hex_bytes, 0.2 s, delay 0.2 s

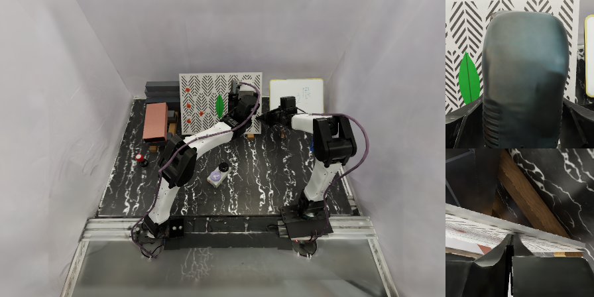R 177 769 652, -40 64 66, 26 77 -59, 0. L 74 639 636, 2 19 98, 100 0 -2, 69. Camera 852, -2 86 52, 100 2 0

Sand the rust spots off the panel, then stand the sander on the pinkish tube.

8008008007FF7F47F6FFF75F79C8568467BB848AFC
